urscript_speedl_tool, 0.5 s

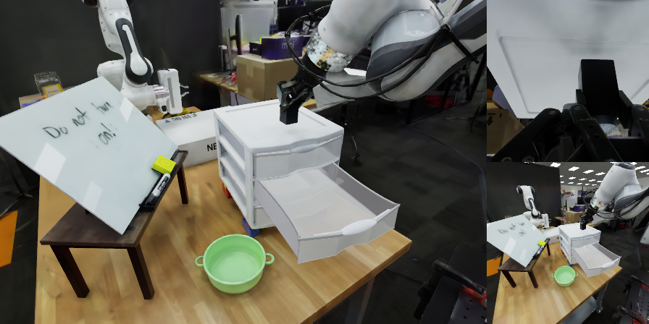R 110 220 664, -29 77 57, -90 -1 -44, 36. Camera 594, -2 49 87, 100 4 0

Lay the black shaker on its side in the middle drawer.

speedl(in_tool([0.137, -0.014, -0.057, 0.06, 0.40, -0.66]), a=5)
rq_move(255)
